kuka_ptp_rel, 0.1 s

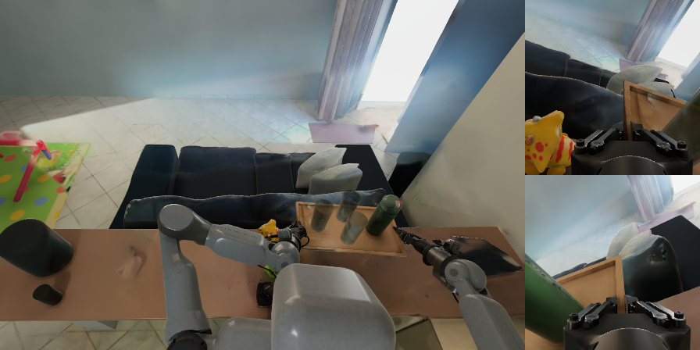R joints 15 -18 -50 106 115 -31 -3, 510 -482 195, 81 24 -54, 0 -92 -40, 13. L joints 141 68 -107 -120 -132 -32 -77, 502 -71 194, 82 -20 -53, 4 -91 41, 12. Camera -48 57 1104, 66 3 -75, 8 -100 3

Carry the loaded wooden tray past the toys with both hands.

R: PTP_REL {A1 -0.01, A2 0.56, A3 0.34, A4 0.14, A5 -0.05, A6 -0.28, A7 0.34}
R: GRIP(0.0)
L: PTP_REL {A1 -0.36, A2 -0.80, A3 0.14, A4 -0.40, A5 -0.33, A6 0.17, A7 0.09}
L: GRIP(0.0)
